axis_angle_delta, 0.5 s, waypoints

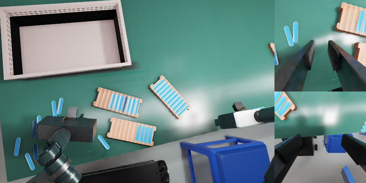R 421 -426 116, -2 -2 -100, -1 -100 2, 80. L 512 95 59, 33 -12 -94, -21 -98 5, 25. Camera 444 3 797, 17 -17 -97, -15 -98 15

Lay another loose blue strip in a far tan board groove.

right position: 0.0 0.0 0.0
left position: -7.3 14.5 -1.9; rotation: 0.22 0.37 0.90 13.3; gripper: 2.3
